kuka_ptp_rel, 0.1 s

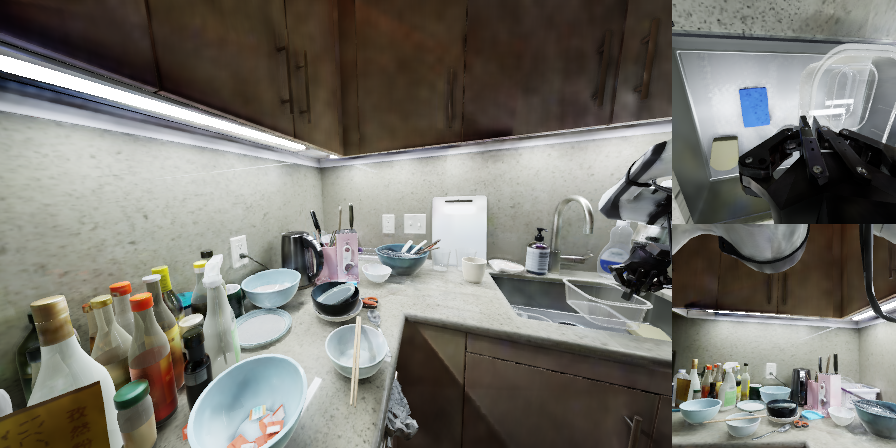R joints -65 42 -13 -89 24 123 -28, 211 -655 217, 17 11 -98, 86 48 20, 8. Camera 260 403 572, 79 -59 -15, -60 -80 -5

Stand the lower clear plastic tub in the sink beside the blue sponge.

PTP_REL {A1 -0.27, A2 0.90, A3 0.22, A4 0.39, A5 0.14, A6 0.44, A7 -0.48}
GRIP(0.4)
